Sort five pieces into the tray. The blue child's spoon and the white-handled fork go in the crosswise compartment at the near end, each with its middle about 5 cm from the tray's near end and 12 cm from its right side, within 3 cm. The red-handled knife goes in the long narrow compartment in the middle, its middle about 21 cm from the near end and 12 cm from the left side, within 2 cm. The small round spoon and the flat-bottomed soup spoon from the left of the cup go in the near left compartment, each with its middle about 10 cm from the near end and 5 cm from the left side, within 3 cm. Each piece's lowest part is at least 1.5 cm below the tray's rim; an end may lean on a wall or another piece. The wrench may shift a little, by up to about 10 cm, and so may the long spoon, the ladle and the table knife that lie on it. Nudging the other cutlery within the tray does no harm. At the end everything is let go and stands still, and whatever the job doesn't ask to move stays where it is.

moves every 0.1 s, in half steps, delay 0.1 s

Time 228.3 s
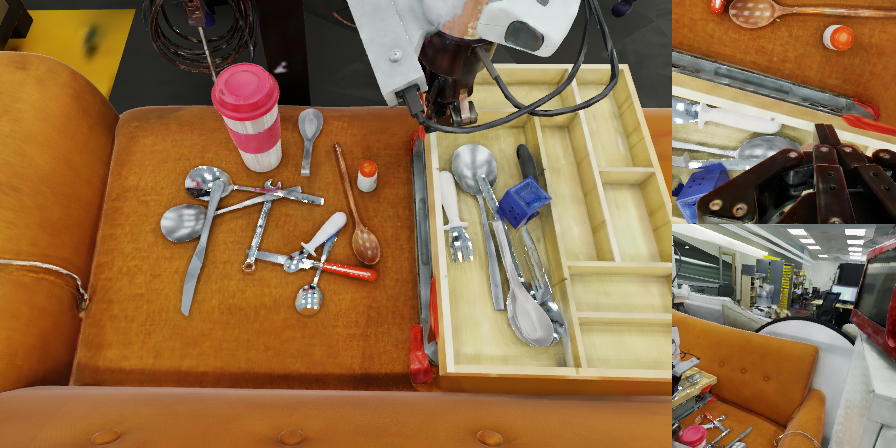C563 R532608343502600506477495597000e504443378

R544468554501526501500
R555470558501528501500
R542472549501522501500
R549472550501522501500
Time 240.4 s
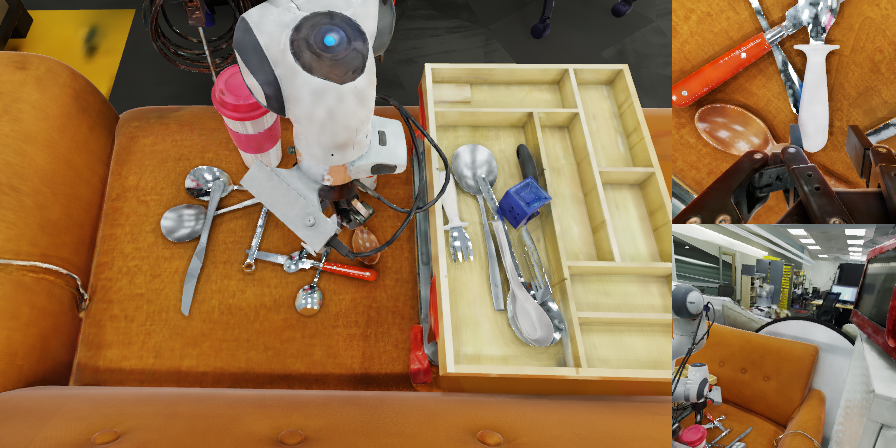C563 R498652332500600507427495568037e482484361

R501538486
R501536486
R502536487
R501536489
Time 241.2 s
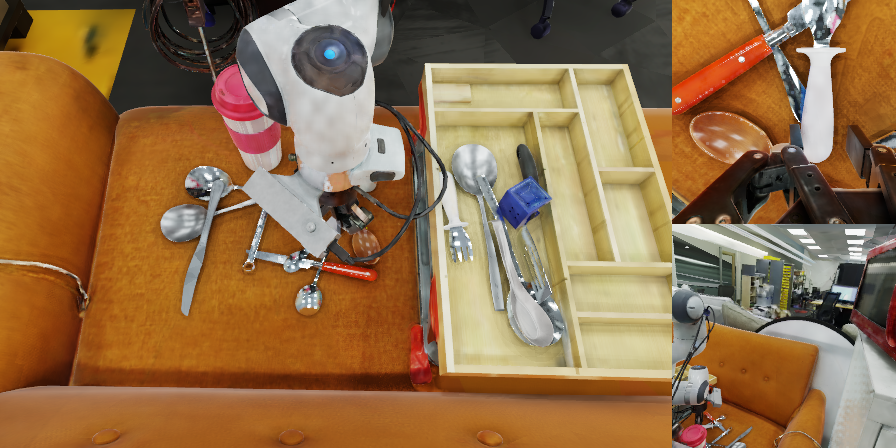C563 R498655332500600506427496569037e482488361

R500536492
R500532492
R501530489
R501526489
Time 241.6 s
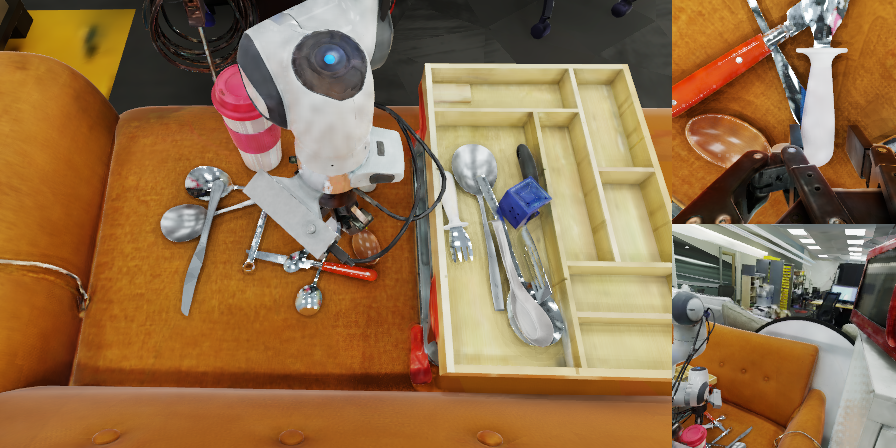C563 R498657332500600506427495569037e482489362

R501524489
R502524490
R500524492
R500522492
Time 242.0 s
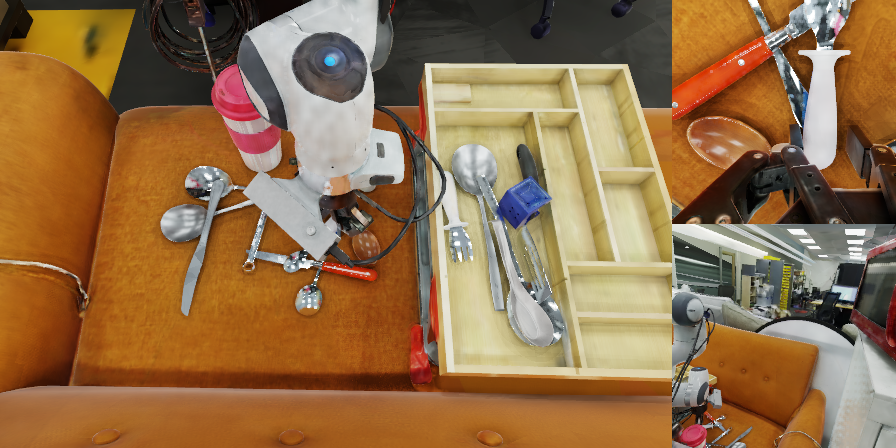C563 R498657332500600506427496569037e482490362

R500518494
R500500500500500500500
R500500500
hold
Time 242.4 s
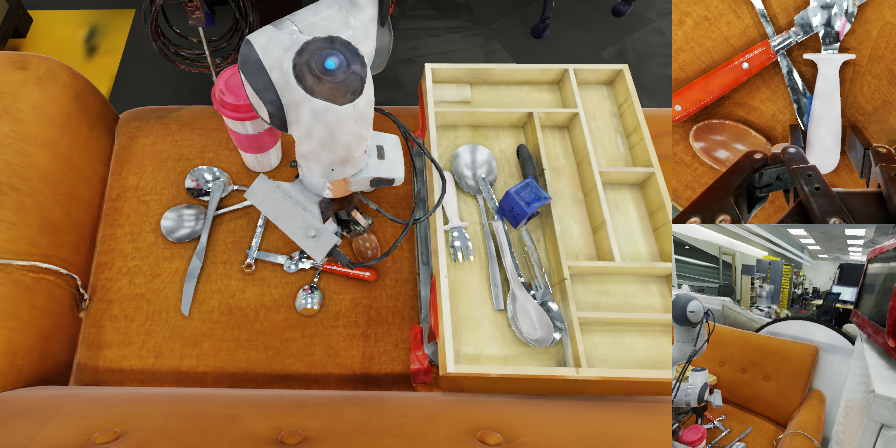C563 R498658331500600505427496568037e482490362

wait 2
R500498500
R500498500500500500463
R500498500500500500463
R499498501500500500466
R495500507501500501475
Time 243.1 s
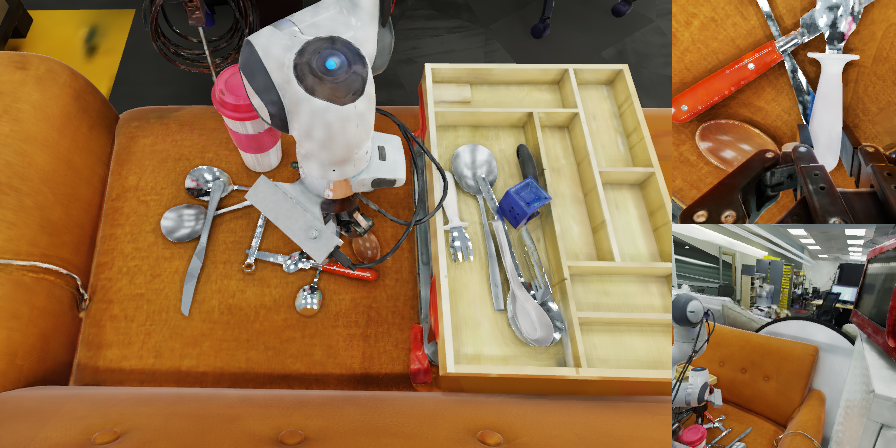C563 R499658330500600505427497568025e482490362

R495500507501500501476
R495500507501500501476
R495500507
R495500507
R495500507
R495500507
R495500507
R495500507
R495500507
R495500507
R495500507
R495500507
R495500507
R495500507
R497480506
R497460506
R512424510501504501490
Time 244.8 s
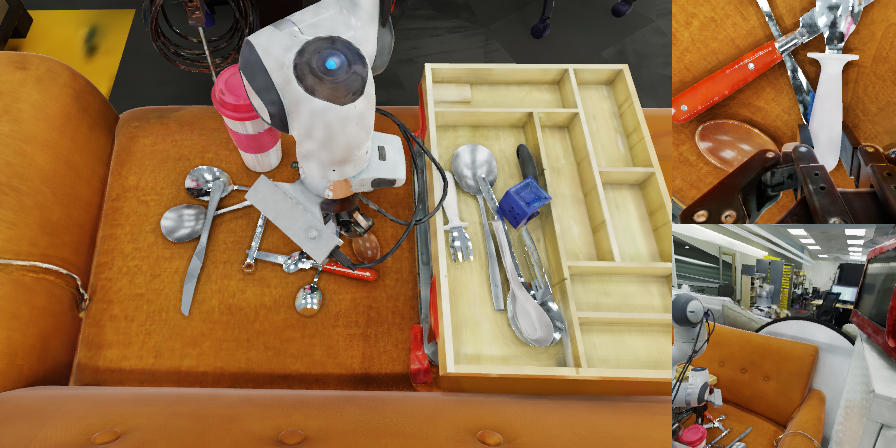C563 R499658331500600505427496568025e482489362

R529386511500508500490
R550354514500522500490
R567332520499532501490
R557364518500526500490
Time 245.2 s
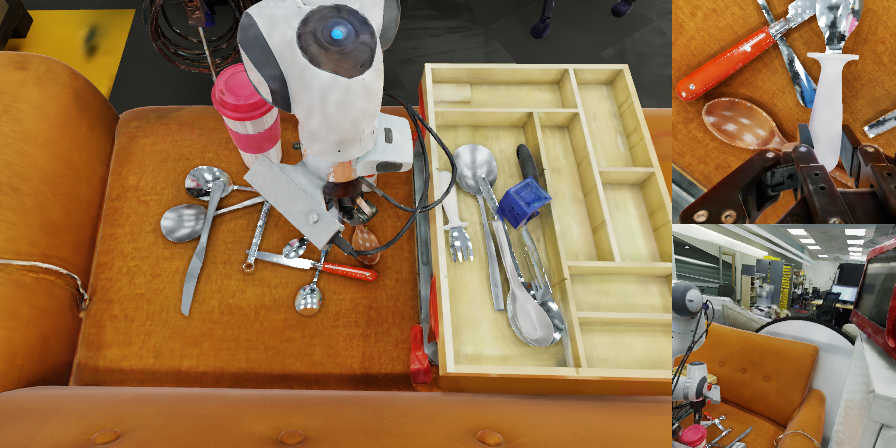C563 R501648332500600506430495572025e484481362

R560362527500530500490
R559360533501536501490
R572356540501542501490
R584350545501544501490
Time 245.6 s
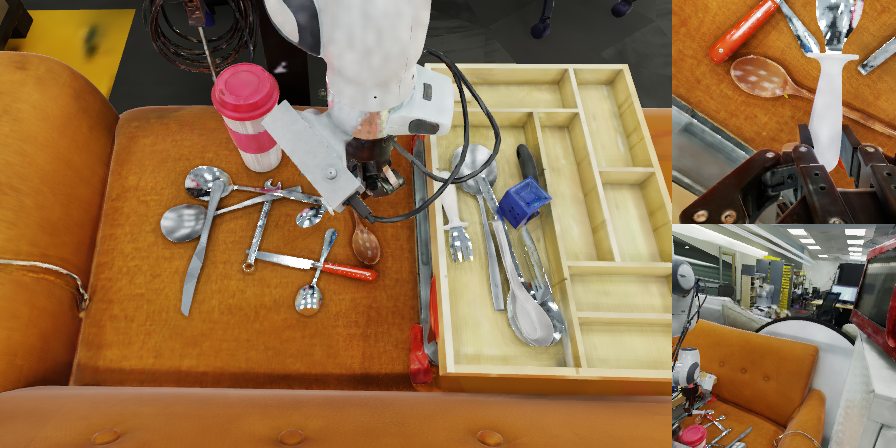C563 R510631335501600506442495581025e490464365

R566382534501532501490
R577392540501534501490
R587400545499538501490
R594414550499538501490
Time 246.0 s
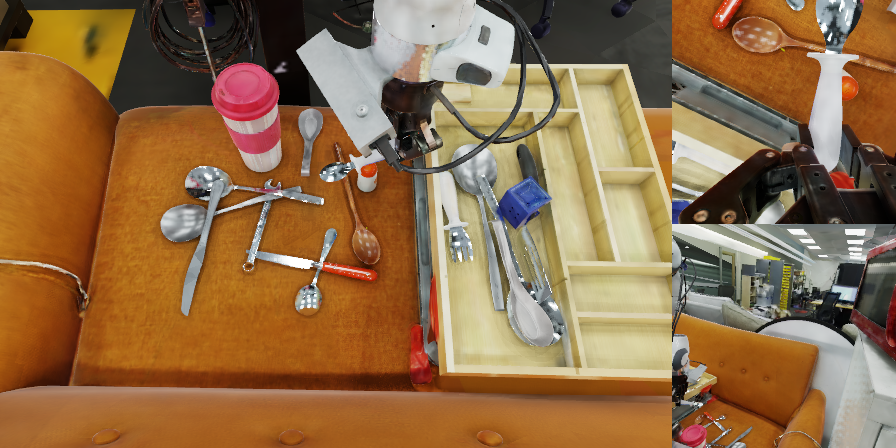C563 R521617341501600507457494590025e496450371

R598426551499536501490
R597436547500532500490
R568450530500524500490
R565460527500524500490
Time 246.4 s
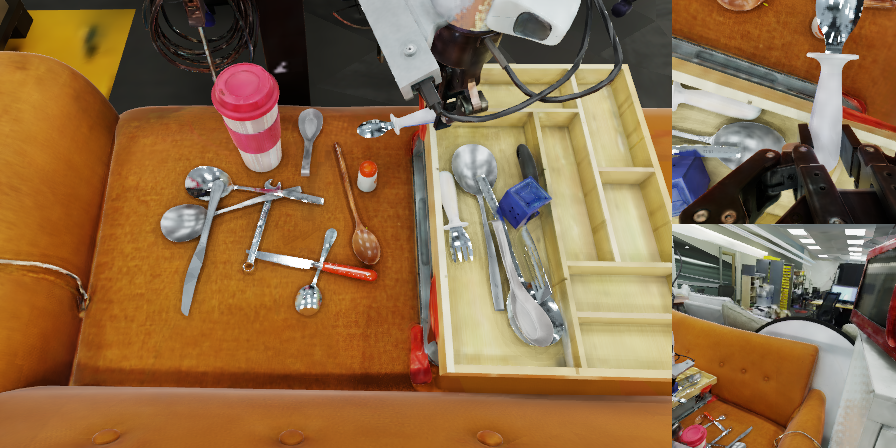C563 R534610348501600508471493596025e504444377

R568466527499528501490
R582470534497530500490
R570472526497524500490e532482533
R578474526499524499490e534484534
